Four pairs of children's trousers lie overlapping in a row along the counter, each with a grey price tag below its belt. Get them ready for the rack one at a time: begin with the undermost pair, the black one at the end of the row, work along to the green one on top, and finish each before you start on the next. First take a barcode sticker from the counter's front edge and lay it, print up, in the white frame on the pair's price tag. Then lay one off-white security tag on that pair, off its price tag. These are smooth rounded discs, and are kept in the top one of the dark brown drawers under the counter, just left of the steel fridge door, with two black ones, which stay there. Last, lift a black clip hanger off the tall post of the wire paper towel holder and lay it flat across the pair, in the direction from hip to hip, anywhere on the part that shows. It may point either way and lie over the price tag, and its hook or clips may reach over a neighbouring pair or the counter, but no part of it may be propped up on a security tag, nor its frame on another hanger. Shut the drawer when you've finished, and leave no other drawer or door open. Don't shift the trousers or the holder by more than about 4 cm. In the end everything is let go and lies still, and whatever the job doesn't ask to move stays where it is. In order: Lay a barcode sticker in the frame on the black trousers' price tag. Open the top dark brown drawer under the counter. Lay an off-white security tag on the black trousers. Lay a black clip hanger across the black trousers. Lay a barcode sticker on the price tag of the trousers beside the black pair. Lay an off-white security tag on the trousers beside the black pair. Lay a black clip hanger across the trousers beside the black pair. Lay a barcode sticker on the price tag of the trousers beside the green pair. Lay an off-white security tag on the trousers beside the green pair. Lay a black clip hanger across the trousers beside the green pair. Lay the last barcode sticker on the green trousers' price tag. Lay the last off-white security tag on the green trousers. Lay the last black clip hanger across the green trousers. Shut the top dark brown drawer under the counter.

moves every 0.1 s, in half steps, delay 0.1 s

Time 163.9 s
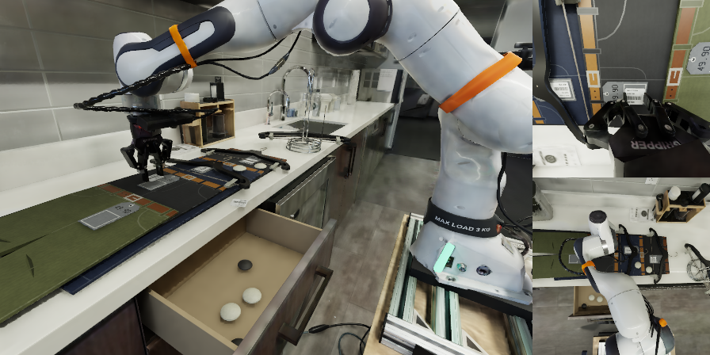C522 R424575420502600500445501416042e536481391

R499522497
R499518497
R499512497
R499508497
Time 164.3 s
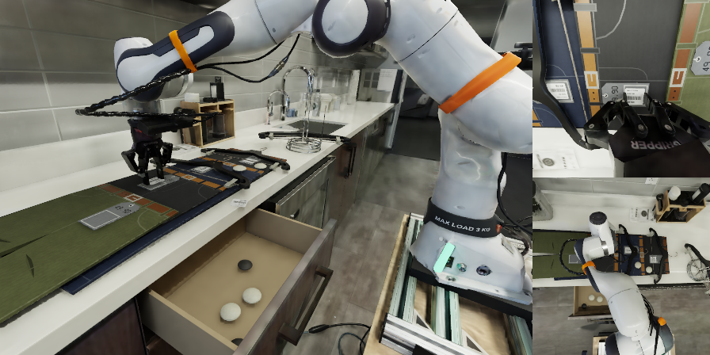C522 R424577420502600500445501416042e536481391

R499508497
R499508497
R501506496
R501504496
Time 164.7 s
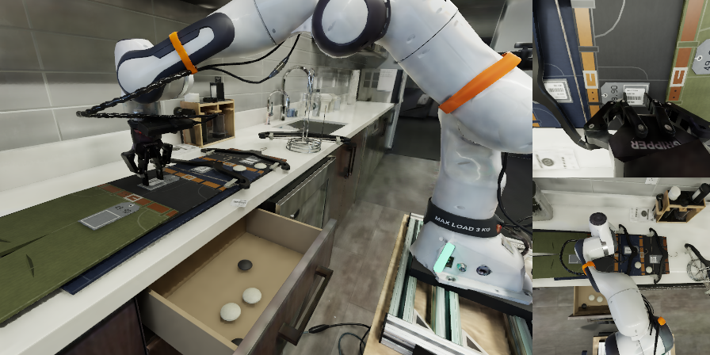C522 R423578420501600500445500416042e536481391

R503500497
R503496497
R504494499
R504494499
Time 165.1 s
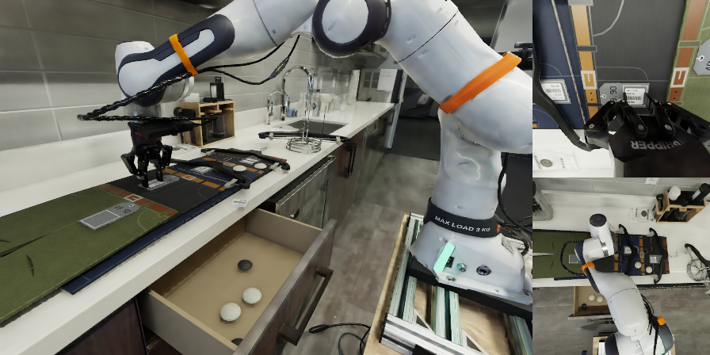C522 R423579420500600500445500416042e536481390

R504496499
R502496501
hold
hold
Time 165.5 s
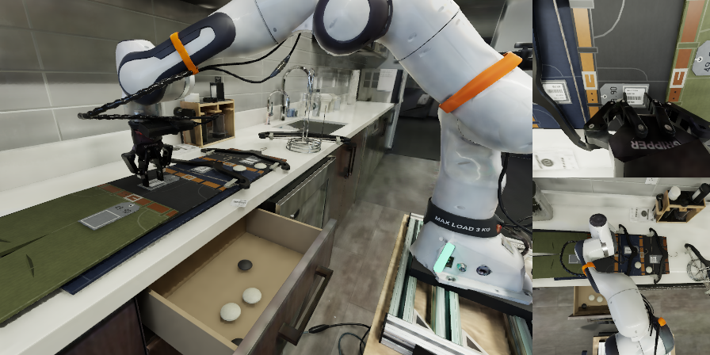C522 R423578420500600500445500416042e536480390

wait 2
R500498500
R500494500
R500494500500502500514
R500494500500502500513
R500496500500502500512
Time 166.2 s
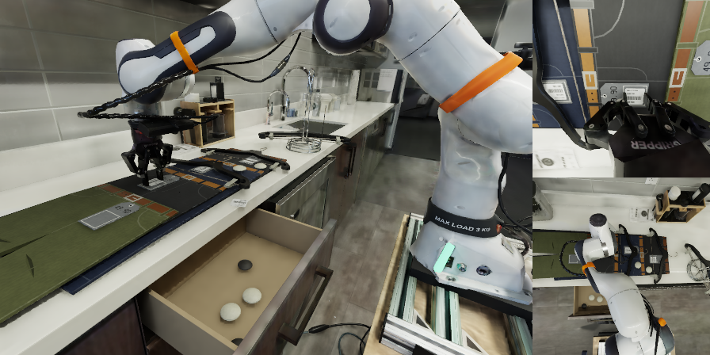C522 R423577420500600500445500416046e536480390

hold
hold
hold
hold
hold
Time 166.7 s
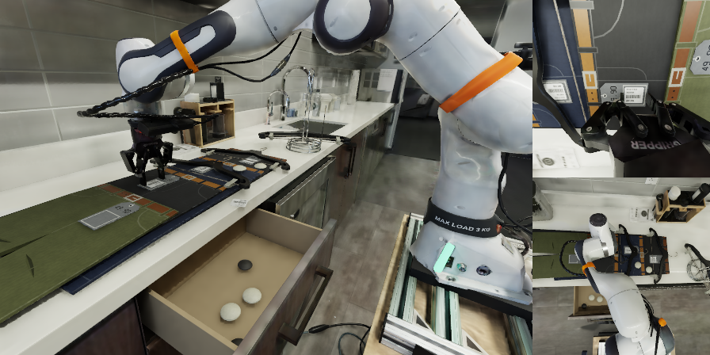C522 R423577420500600500445500417054e537480390

hold
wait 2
R503452497
R506406495
R527398475500508500506
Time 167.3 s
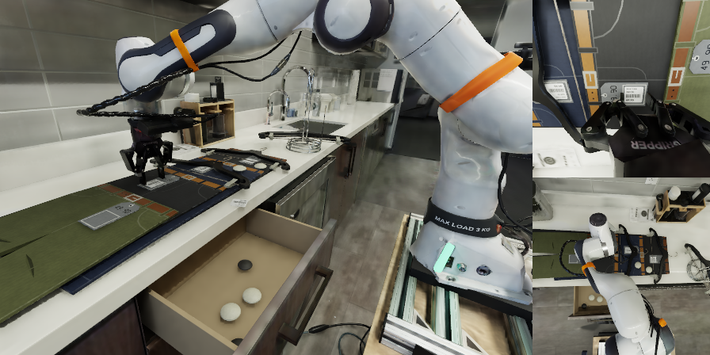C522 R423575420500600500444500417054e537479390

R544410455500518500506
R542448459499516497500
R558484449499518496500
R566506445499522496500
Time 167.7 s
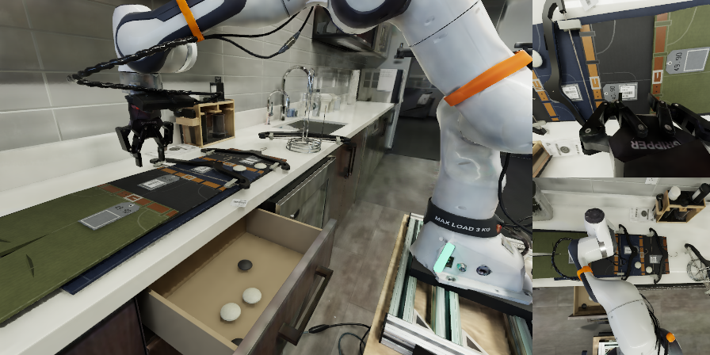C522 R427562415499600500439499421060e542470387

R572516439501526498500
R574514433500526500500
R575510429501528503500
R577506428501528504500
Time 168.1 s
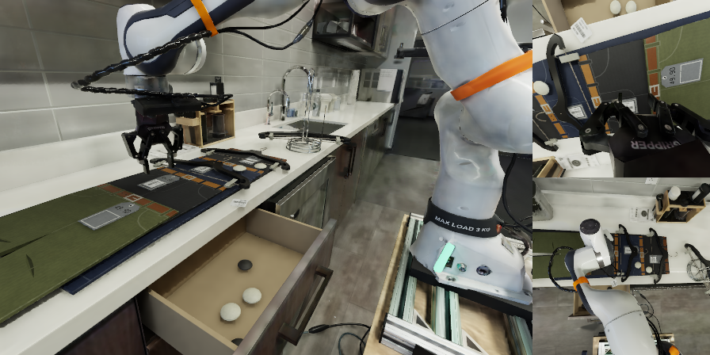C522 R436564406502600500429501430060e548462383

R577504430501528504500
R577504430501528504500
R574502431501528503500
R572502431501526503500
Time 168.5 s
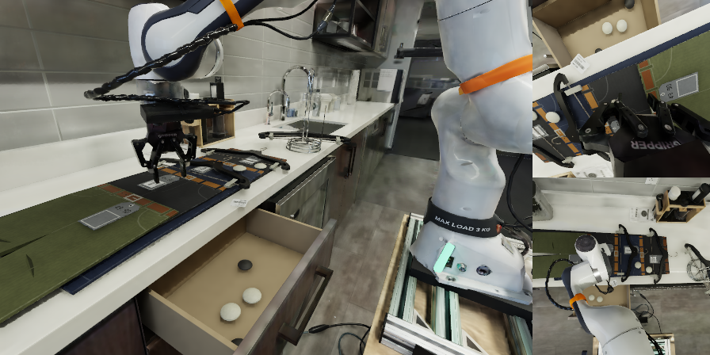C522 R447565395502600499419501442060e556455379

R570502432503526503500
R567502433503526505500
R567502435505526506500
R566502437505526506500
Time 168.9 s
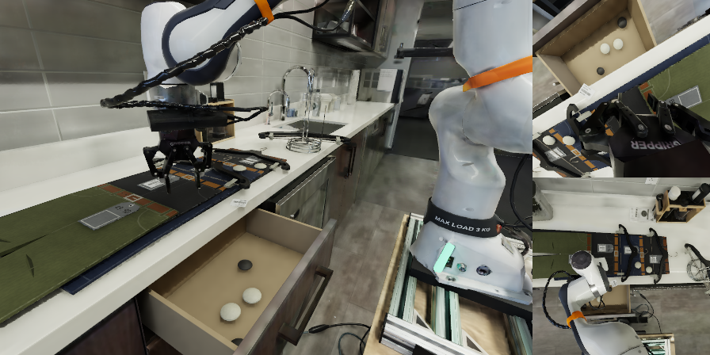C522 R458567383502600498411501455060e564449376

R566500437505526504500
R564500438507526504500
R562498438507526504500
R560498437506524506500
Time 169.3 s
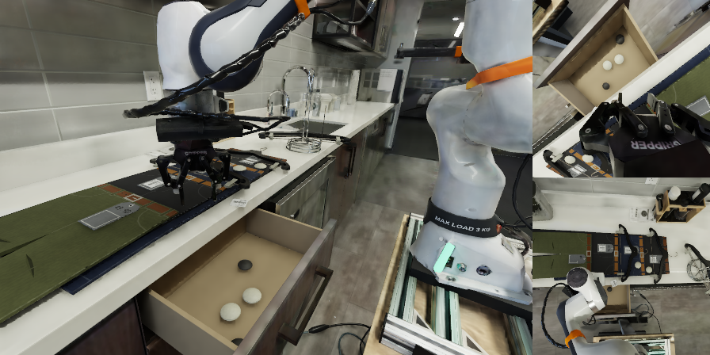C522 R469568373503600497405502469060e571445374

R558502437506524506500
R556504436506526506500
R550520441506526506500
R545532443505526506500
